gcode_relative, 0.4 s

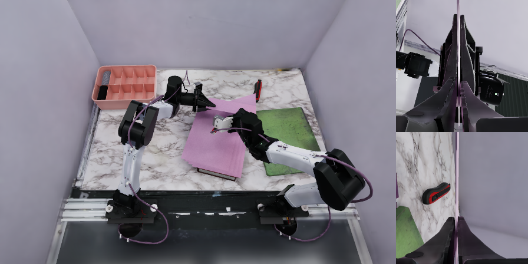R 364 -139 180, 91 26 -32, 34 -6 94, 4. L 393 -26 179, -6 -100 -6, 35 -8 93, 3. Camera -175 52 946, 49 -2 -87, -1 -100 1

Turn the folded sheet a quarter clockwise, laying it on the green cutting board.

T1 G91 G1 X0.1 Y-1.1 Z-0.6 A0.0 B0.0 C0.0 S0.0
T2 G91 G1 X0.4 Y0.1 Z-0.7 A0.0 B0.0 C0.0 S0.0
